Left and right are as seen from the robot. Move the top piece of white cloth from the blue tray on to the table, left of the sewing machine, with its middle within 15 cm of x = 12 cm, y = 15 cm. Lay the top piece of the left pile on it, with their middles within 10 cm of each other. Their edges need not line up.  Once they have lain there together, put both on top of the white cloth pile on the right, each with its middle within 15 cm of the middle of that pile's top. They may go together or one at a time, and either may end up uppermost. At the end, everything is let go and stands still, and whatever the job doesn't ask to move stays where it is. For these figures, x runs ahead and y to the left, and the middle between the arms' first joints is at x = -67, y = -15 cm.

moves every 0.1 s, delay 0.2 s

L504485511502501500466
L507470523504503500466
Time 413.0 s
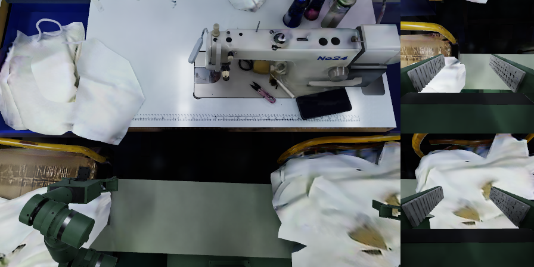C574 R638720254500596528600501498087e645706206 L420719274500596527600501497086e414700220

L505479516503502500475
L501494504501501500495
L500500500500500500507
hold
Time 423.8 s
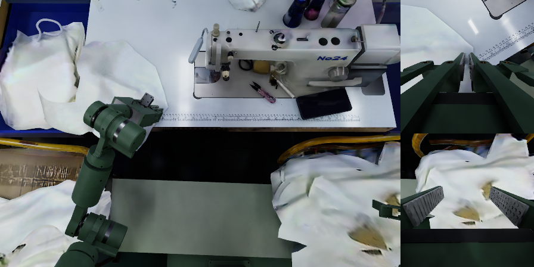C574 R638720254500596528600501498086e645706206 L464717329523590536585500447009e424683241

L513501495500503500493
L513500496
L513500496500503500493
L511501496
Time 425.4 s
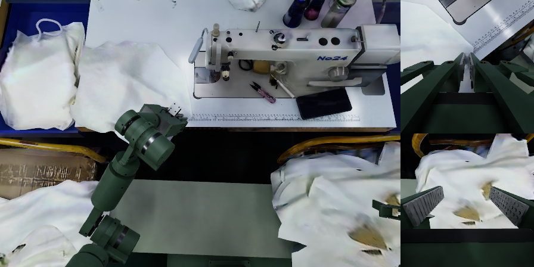C574 R638720254500596528600501498086e645706206 L483718322527591533579500438008e433684240

L506500498
L506500498
L505500499500501500493
L504500499
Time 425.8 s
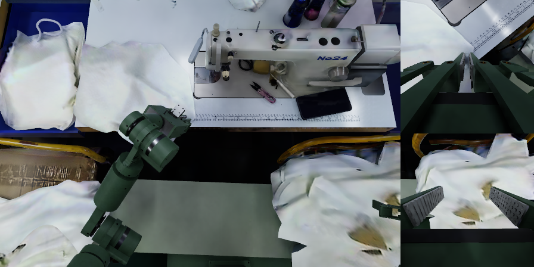C574 R638720254500596528600501498086e645706206 L486718321527591533577500437008e434684240

L504500499
L504500499
L503500499500501500493
L503500499
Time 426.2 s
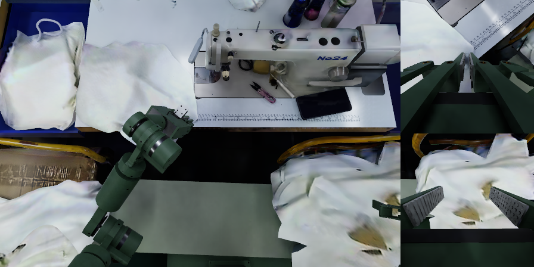C574 R638720254500596528600501498086e645706206 L488718320527591532577500436008e435684240

L502500499
L502500500
L502500500
L502500499501501500493
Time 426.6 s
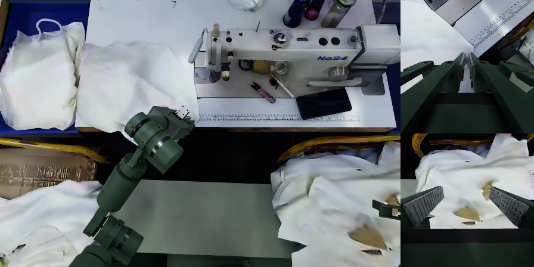C574 R638720254500596528600501498086e645706206 L489718320528591532576499435008e435684240

L503500499
L502500500
L502500500
L502500499
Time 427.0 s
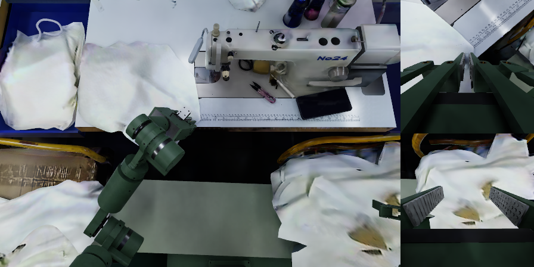C574 R638720254500596528600501498086e645706206 L490718320528590532576500435008e435684240

L502500499
L503500500500501500493
L502500500
L501500500500500500527
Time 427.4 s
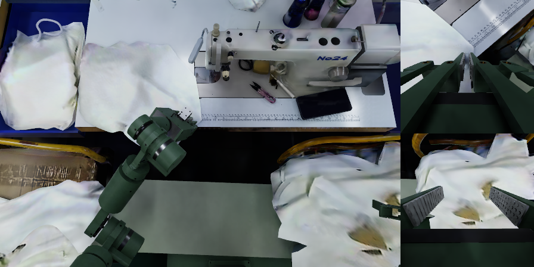C574 R638720254500596528600501498086e645706206 L491719319528590532576500434008e436684240

L500500500500500500527
L500500500500500500524
L500500500500500500506
hold
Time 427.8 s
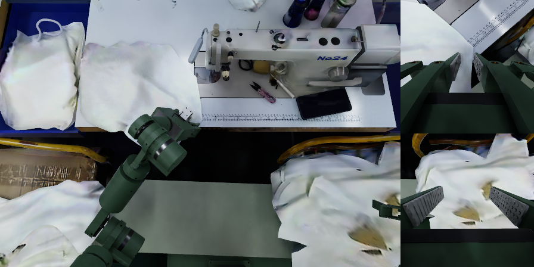C574 R638720254500596528600501498086e645706206 L491718319528590532575500434031e436684240

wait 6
L498481492500499501500
L496463484501498501500
L497461487504492502500
L497467489506487503500
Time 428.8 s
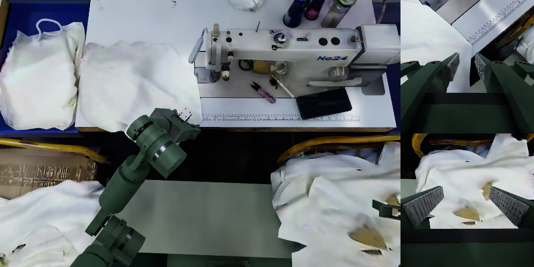C574 R638720254500596528600501498086e645706206 L490711316527591533576501436034e438683241

L499474491506486503506
L500479493506486504506
L499481494506486504508
L499482494506486503505
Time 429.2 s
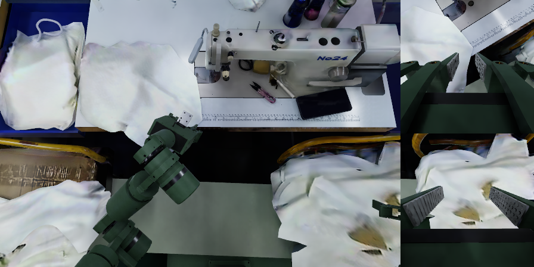C574 R638720254500596528600501498086e645706206 L488699312513588545588510454038e444681241

L499482494506485504506
L499481494506485504500
L499481494506486503505
L499482494506486504500
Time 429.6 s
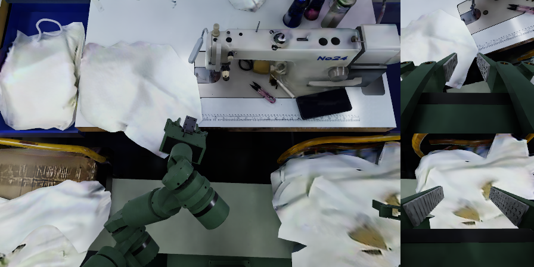C574 R638720254500596528600501498086e645706206 L487692309499585553595518474042e451678241

L499481494506486504506
L499481494506486504505
L498482494506486504506
L498482495506486503500
